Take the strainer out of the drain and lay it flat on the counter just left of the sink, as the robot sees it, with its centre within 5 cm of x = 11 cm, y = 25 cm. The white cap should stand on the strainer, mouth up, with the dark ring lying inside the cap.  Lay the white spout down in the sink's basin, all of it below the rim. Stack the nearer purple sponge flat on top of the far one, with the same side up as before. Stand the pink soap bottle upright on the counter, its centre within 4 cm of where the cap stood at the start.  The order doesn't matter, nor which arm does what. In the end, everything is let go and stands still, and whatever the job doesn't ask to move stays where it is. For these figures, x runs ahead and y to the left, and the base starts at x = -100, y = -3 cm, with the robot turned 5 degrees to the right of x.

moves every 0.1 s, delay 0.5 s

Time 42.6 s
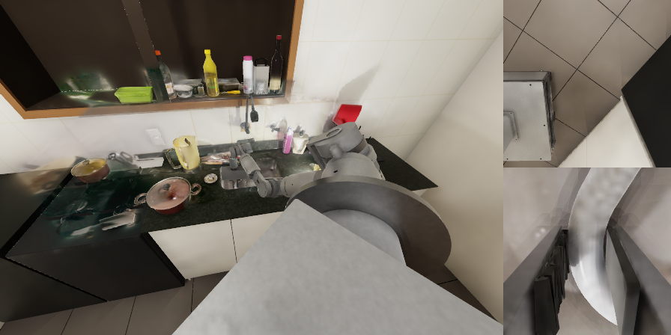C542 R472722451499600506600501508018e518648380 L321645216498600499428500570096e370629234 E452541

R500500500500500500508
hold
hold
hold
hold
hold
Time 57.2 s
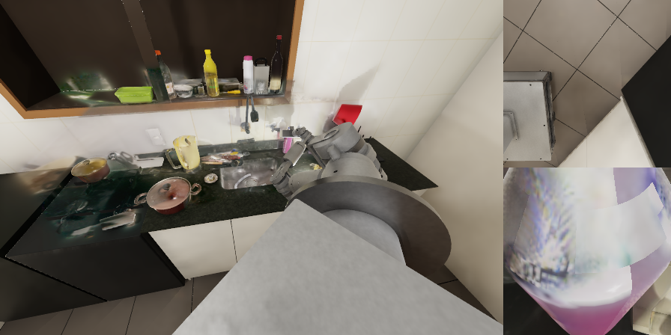C542 R568663524499557582600500502092e533647394 L321645216498600499428500570096e370629234 E452541

R500500500500500500488
R500500500500500500488
R500500500500500499488
R500500500500500500488
R500500500500500500488
R500500500500500500488
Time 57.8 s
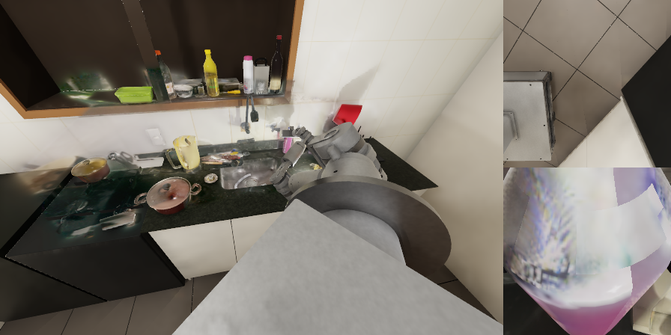C542 R568663524499557582600500501077e533647394 L321645216498600499428500570096e370629234 E452541

R500499500500500500488
R500499500500500500488
R500500500500500500488
R500500500500500500494
R500500500500500500494
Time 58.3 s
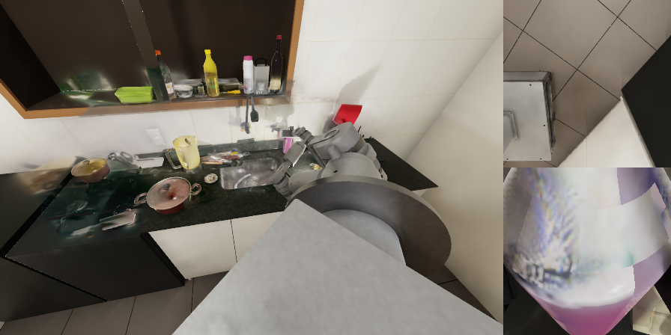C542 R568663524499557582600500501054e533647393 L321645216498600499428500570096e370629234 E452541

R503492493500500500494
R505484485500501500504
R509484472500503500500
R512489462500505500500
R508495454500512500500
